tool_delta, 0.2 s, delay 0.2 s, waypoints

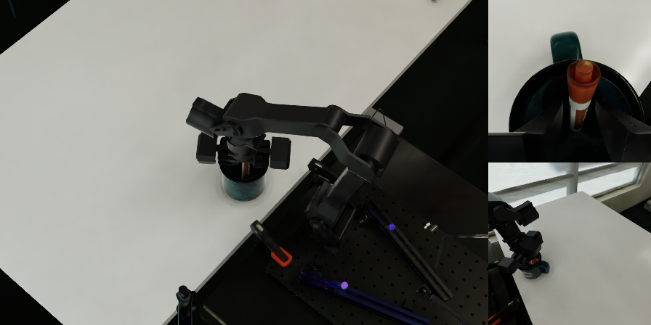R 3 1242 740, 6 96 26, 99 -3 -10, 30. Camera 1325, 0 86 51, 100 0 0

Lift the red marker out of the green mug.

R500498506500500499479
